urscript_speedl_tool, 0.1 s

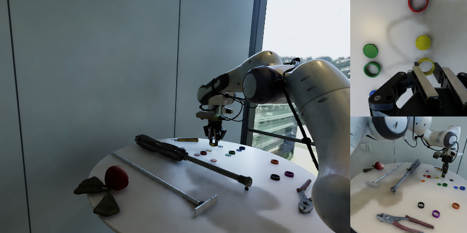R 225 315 1027, 0 100 -1, -70 1 71, 32. Camera 347, 1 16 99, 100 -4 0

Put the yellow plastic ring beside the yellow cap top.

speedl(in_tool([0.002, -0.004, 0.051, 0.00, 0.00, 0.00]), a=5)
rq_move(254)
